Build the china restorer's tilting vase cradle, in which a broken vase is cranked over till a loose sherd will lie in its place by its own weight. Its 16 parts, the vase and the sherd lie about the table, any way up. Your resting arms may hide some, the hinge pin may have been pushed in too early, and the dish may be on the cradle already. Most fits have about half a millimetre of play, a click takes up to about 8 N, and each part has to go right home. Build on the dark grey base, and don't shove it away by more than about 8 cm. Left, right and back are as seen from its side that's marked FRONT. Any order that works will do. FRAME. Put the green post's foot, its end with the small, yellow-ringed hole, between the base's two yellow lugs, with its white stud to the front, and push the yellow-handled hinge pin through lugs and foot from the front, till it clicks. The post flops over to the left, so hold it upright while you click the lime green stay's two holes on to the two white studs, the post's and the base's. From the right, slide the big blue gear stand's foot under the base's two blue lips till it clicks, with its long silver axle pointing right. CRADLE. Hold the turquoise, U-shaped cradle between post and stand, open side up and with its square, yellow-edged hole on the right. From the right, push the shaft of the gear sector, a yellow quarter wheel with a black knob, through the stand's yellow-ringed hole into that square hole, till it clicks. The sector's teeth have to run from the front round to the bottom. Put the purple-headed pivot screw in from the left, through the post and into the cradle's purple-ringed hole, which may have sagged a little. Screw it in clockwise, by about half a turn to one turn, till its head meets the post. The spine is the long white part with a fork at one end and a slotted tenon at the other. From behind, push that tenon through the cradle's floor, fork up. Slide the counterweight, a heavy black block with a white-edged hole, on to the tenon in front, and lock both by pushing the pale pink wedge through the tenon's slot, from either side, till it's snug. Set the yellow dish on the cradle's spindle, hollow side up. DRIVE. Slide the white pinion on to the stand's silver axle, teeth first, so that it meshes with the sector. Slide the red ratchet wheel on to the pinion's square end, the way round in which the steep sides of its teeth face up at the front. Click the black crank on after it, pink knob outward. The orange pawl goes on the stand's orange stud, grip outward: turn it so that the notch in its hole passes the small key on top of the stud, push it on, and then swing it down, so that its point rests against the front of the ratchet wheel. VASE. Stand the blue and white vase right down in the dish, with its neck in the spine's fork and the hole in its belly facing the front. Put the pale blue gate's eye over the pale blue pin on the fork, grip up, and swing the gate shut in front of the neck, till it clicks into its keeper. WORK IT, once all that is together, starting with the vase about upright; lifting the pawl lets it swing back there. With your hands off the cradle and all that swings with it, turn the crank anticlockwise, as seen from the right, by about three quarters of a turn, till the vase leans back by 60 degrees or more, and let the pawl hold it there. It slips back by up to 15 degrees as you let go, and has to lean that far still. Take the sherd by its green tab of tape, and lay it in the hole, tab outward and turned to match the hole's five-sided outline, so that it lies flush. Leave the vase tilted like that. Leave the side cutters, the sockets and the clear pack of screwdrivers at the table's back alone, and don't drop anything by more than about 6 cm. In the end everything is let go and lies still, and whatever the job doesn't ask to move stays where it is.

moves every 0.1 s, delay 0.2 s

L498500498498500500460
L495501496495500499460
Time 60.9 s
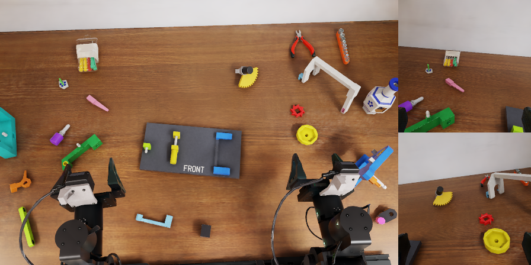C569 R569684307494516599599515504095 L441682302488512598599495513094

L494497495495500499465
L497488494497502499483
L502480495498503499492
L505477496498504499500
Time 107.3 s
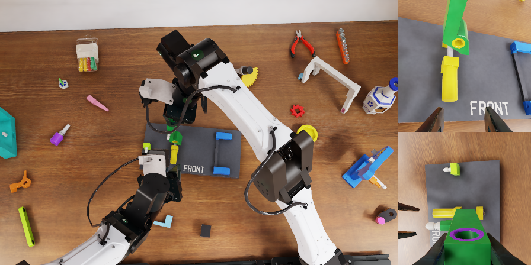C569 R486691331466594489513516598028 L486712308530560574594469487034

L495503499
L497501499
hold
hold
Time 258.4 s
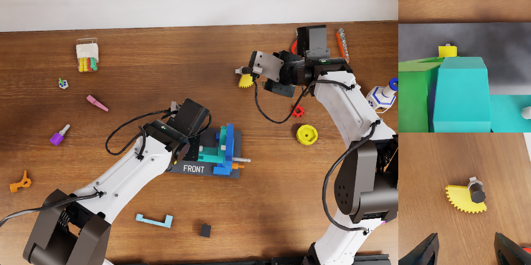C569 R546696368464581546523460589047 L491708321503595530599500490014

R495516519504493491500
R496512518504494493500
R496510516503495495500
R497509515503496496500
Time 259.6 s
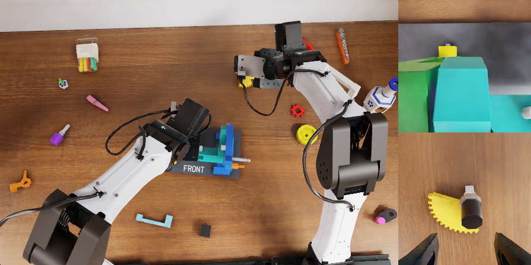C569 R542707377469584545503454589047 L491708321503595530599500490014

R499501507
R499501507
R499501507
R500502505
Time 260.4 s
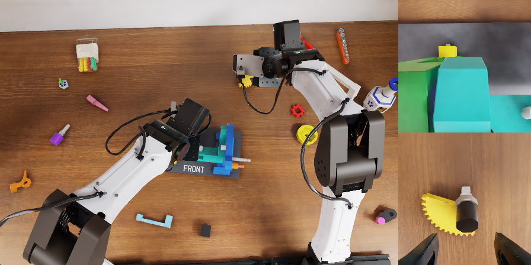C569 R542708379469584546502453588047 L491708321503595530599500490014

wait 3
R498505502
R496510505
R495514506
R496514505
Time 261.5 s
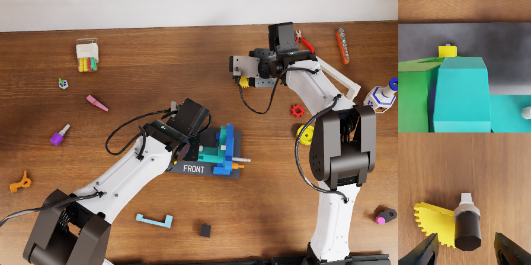C569 R540713382469584546501452588047 L491708321503595530599500490014

R498505503
R499505502
R499505502
R499505502
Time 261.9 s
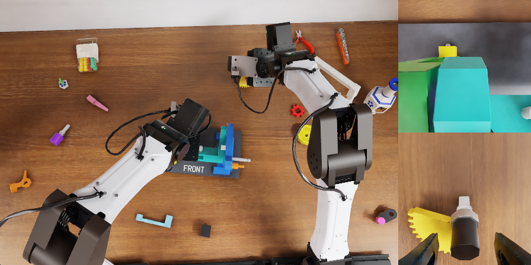C569 R539715383469583546500452588047 L491708321503595530599500490014

R499505503
R499506502
R499504501
hold
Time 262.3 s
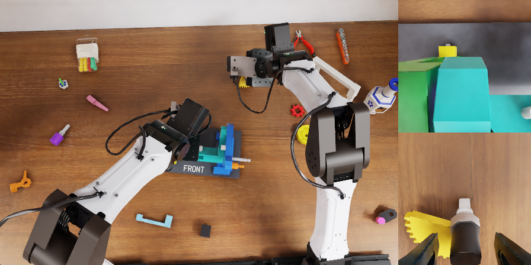C569 R538716384469583546500452588047 L491708321503595530599500490014

hold
hold
hold
R502500500500501501461
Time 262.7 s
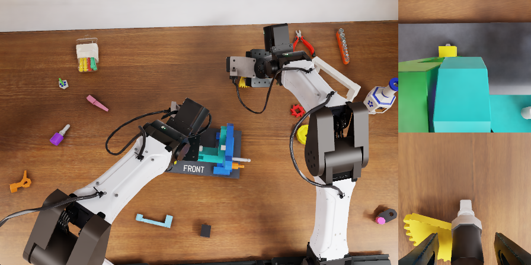C569 R538717384469583546500452588047 L491708321503595530599500490014

R503500501500501501461
R503500500500501501483
R503500499500500501487
R503500499500500501487
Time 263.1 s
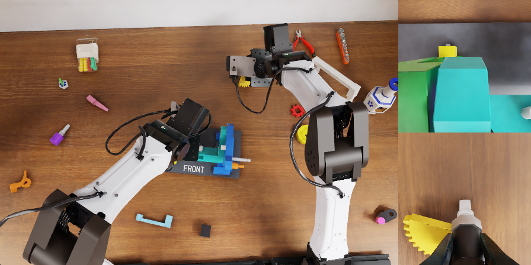C569 R538717384469583546501452588022 L491708321503595530599500490014

R503501498500500500487
R503501498
R503502498
R503502497
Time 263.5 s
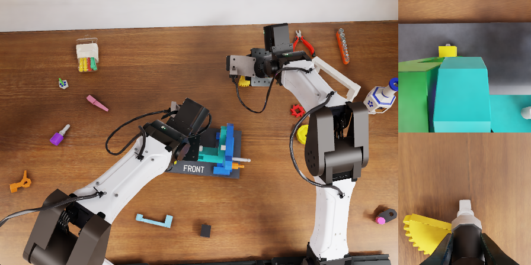C569 R538716385469583547502451587022 L491708321503595530599500490014

R502502497
R501502497
R500500497
R500500498
R501500498
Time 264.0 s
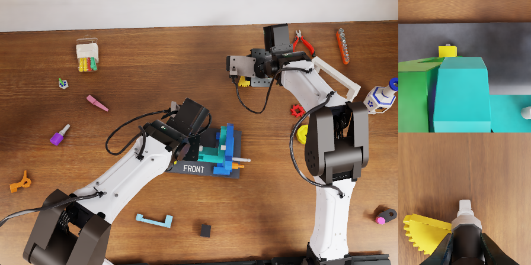C569 R538717384469583547502451587022 L491708321503595530599500490014

R500500498
R501485495498499501490
R502469492497499501490
R505465480492496504490
R507463476490493506490
R505464488496494507490
R503463488498494509490
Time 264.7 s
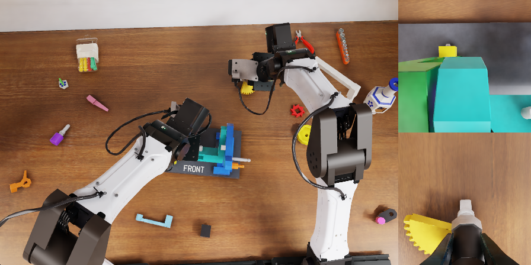C569 R540716376468589534500464593022 L491708321503595530599500490014

R501462481496493511490
R498462486499494510490
R498463486499494512490
R499467477495494514490
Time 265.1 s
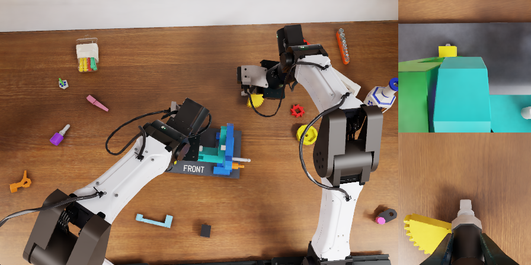C569 R543715366461590518498480598022 L491708321503595530599500490014

R498472481496495512490
R498474481497496514490
R497476471493496516490
R497476462489497519490
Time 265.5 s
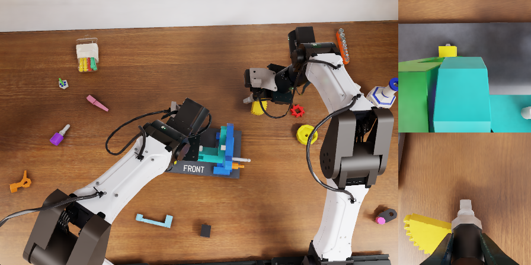C569 R544711358452587507496490599022 L491708321503595530599500490014

R497475464490498521490
R496473468492499522490
R494471469492501523490
R494470473493503524490
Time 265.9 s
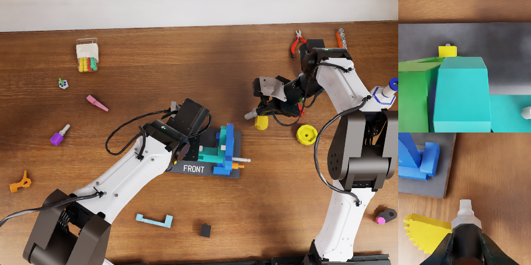C569 R545709345439578492495507600022 L491708321503595530599500490014

R494470475494504524490
R494471480495506524490
R495472483495508524490
R495474487495510524490
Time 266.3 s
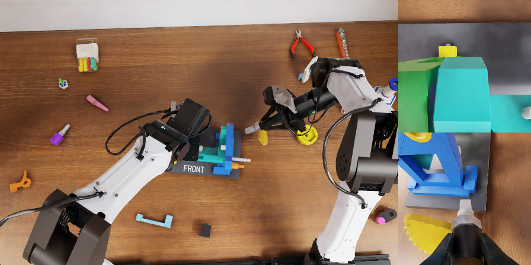C569 R545706333423562483496522597022 L491708321503595530600500490014

R497477490496512523490
R498482494496513522490
R499486497496515522490
R497488499494515520490
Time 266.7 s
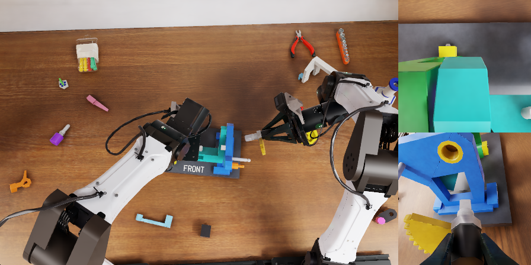C569 R545703326411542485500534594022 L491708321503595530600500490014

R494491499491516519490
R491491501491512514490
R490490503492508510490
R490490505494505507490
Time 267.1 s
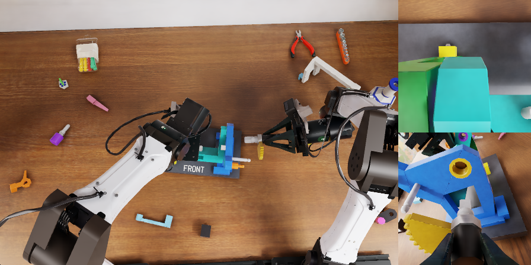C569 R544701322403525495506542590022 L491708321503595530600500490014

R490491504494504505490
R488492502493503504490
R488491501493502504490
R489488501494502504490
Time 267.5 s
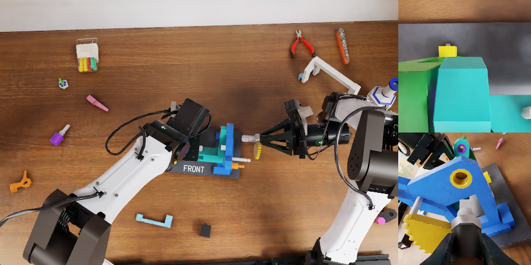C569 R542700322402519498508548587022 L491708321503595530600500490014

R491488502496502503490
R494488503498501502490
R496488504
R497489504
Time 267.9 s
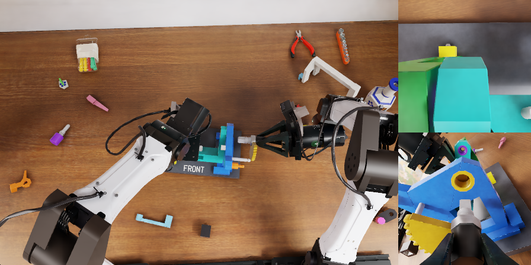C569 R540700321401517498508555583022 L491708321503595530600500490014

R496489504
R496489504
R497490504
R499492504
R500496504
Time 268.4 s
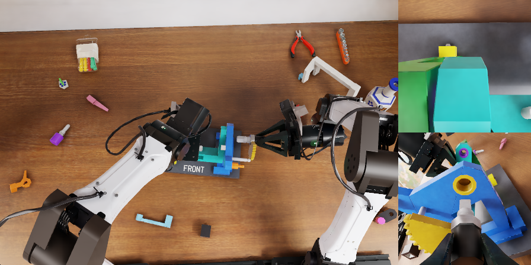C569 R539699321401516498507555583022 L491708321503595530600500490014

R500497504
R500498503
hold
hold
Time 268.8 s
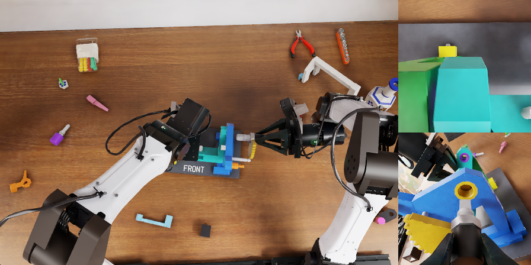C569 R539698322401515499508555583022 L491708321503595530600500490014

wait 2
L500501500
L501502500
L500502500
L500502499
L500502500
L500502500
L500502500
L500502500
L500502499
hold
L500502499
L500502499
L500502499
L500502499
L499502499
L499503499
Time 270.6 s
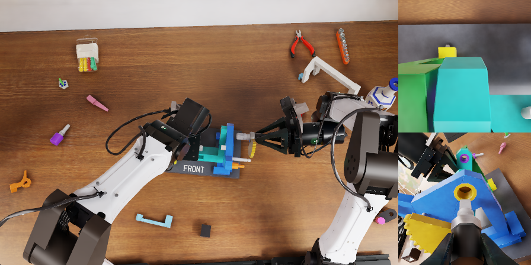C569 R539698322401515499508554584022 L491708321503595531600500490014

L499503499
L499503498
L499502498
L499502498
L499502499
L499502498
L499502499
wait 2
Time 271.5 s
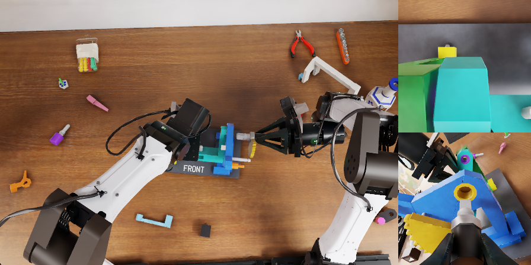C569 R539698322401515499508554584022 L491708321503595530600500490014

hold
hold
L500499500
L500498500
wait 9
L501498501
L501498501
L501498501
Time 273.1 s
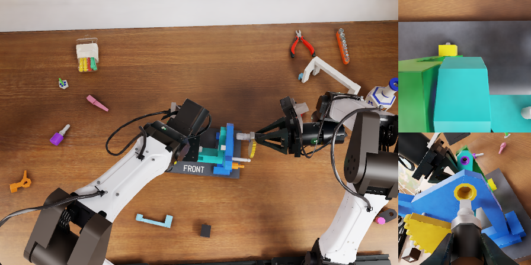C569 R539697322401515499508554584022 L490709321503595530600500490014

L501498501
R498499501 L501498501
R495497502501501500490 L501498501
R494497502 L500498501
R495497500 L500498501
R496500498496502501490 L501498501
R496503497496502502490 L501498501
R497502496495501502490 L501498501
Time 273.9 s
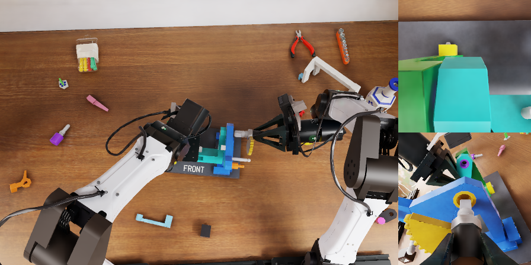C569 R538696324402517499508550586022 L490709321503595530600500490014

R497502496495501502490 L500498501
R499502496496502502490 L500498501
R499502497497502502490 L501498501
R499502496497501502490 L501498501
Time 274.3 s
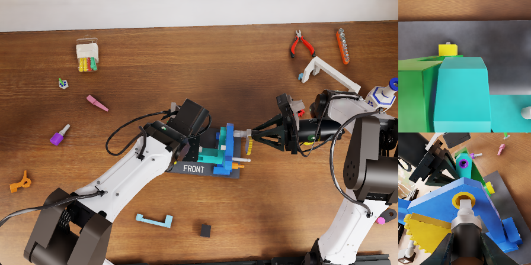C569 R537696324402518499508551586022 L490709321503595530600500490014

R499502496497501502490 L500498501
R499502497498501502490 L500498501
R499502498 L501498501
L501498501
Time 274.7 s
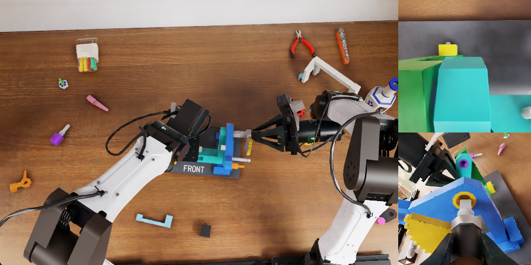C569 R537696323402517499508552585022 L490709321503595530600500490014

hold
hold
hold
hold
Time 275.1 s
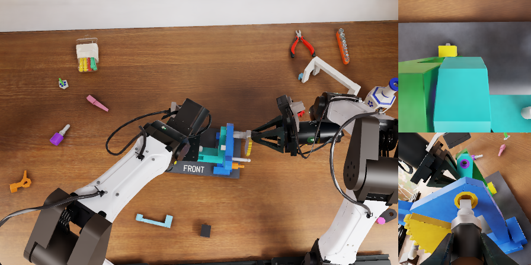C569 R537696323401516500508553584022 L490708321503595530600500490014

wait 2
R498502500
R496502501
R497500501
R498499500
hold
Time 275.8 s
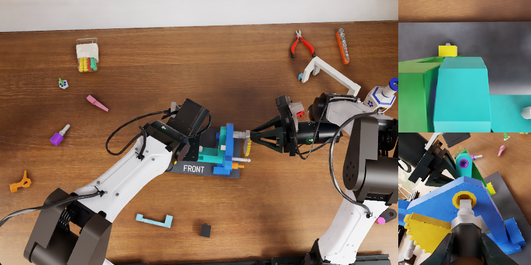C569 R536697323401516500508552585022 L490708321503595530600500490014

hold
hold
hold
hold
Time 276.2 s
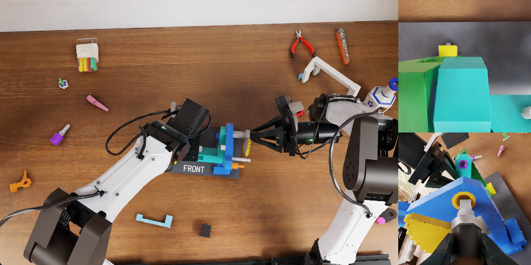C569 R536697323401515500509554584022 L490708321503595530600500490014

hold
hold
hold
R498499499
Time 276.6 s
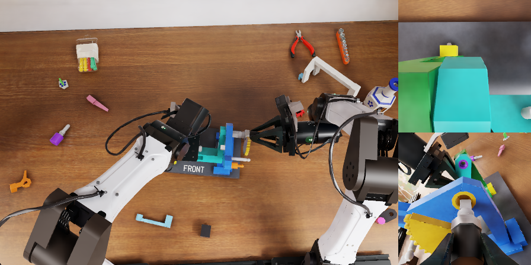C569 R536697324401515500509554584022 L490708321503595530600500491014

R497500499
R498500499
hold
hold
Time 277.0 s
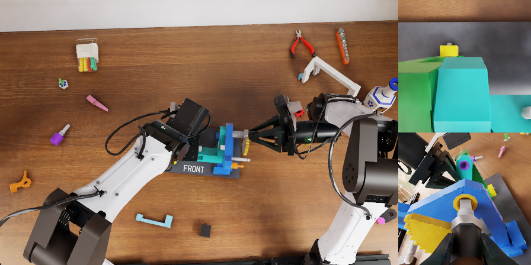C569 R535696324401516500508552585022 L490708321503595530600500491014

R502501499
R502501499
R502501500
R502501500
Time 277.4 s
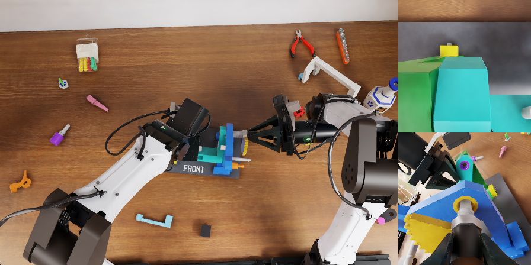C569 R534696324401515499508553584022 L490708321503595530600500491014

R502501500
R502501500
R502501500
R502501500
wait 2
R499501499
R497501499
R495501499
R494501500
R493500500
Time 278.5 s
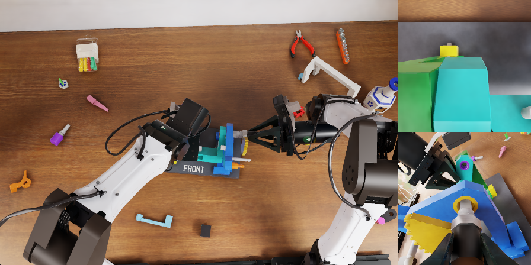C569 R534696323401516500508552585022 L490708321503595530600500491014

R492501500
R492501500
R492501500
R492501500
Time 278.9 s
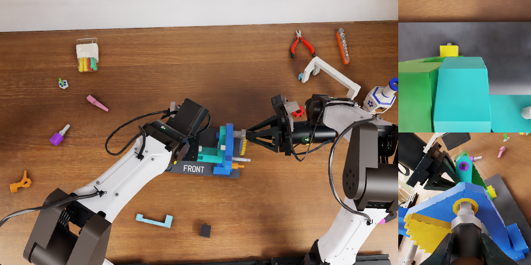C569 R533696324401516501509552585022 L490708321503595530600500491014

R492501500
R493501500
R495501499
R496501499
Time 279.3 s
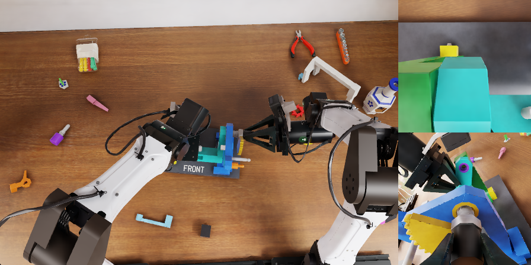C569 R532696324401516501509552585022 L490708321503595530600500491014

R497501499
R497501500
R497501500
R497501500
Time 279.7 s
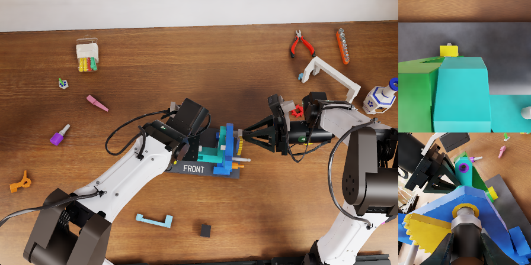C569 R531696324401516501509554584022 L490708321503595530600500491014

R497501500
R498501500
R498501499
R498501499
R498501499
R498501500
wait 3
R496501500
R492501500
R490500500
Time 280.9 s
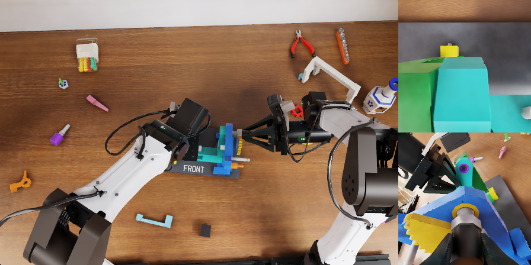C569 R531696324401516500509554584022 L490708321503595530600500491014

R487500500499498498490
R491499497496499499490
R494498496497499499490
R494498496497498500490
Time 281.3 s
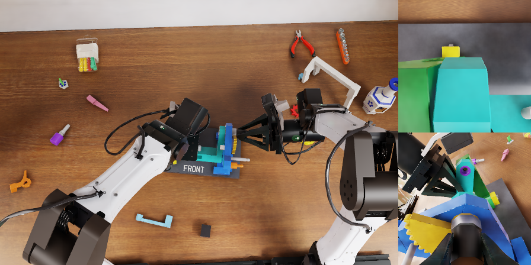C569 R528696324401515499507551586022 L490708321502595530600501490014

R491497495499497501490
R489496495500496501490
R488495494499496501490
R488495494500496501490
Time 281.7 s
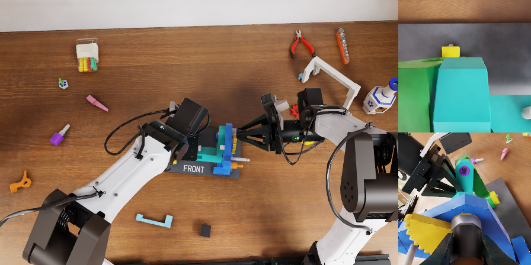C569 R527696324401515500508552585022 L490708321502595530600501490014

R488496495500496501490
R488496494500496501490
R488496494500496501490
R489496494500496501490
R488496494500496501490
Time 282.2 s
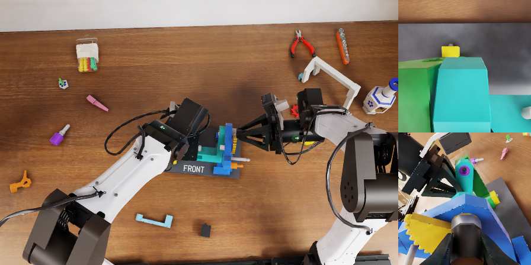C569 R527696324401516500508553584022 L490708321502595530600501491014

R488496494500496501490
R488495494500496501490
R489496494500496501490
R489496494500496501490
R488495494501496501490
R488496494501496502490
R489496494500496501490
R488496494500496502490
R488496494501496502490
R489496494500496501490 L500501500500499499514
R488496494500496501490 L500501500500499499508
R488496494501496502490 L500501499499500500505
R489496494500496502490 L495502498
R489496494500496502490 L496502498
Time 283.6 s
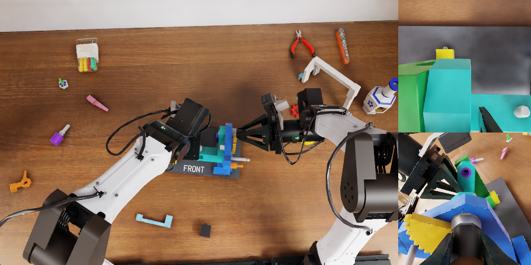C569 R527696324401516500508553584022 L491708322504595531600498491023

R488496494501496502490 L496502498
R488496494501496502490 L496502499
R489496494500496502490 L496497498
R489496494500496502490 L497492498
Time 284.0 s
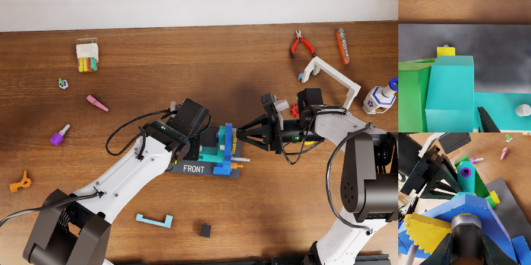C569 R527696324401516500508553584022 L491708321504595530600499491022

R488495494501496502490 L498486497
R488496494501496502490 L499480498
R489496494500496502490 L499471496503500500500
R489496494500496502490 L500462495505500499500
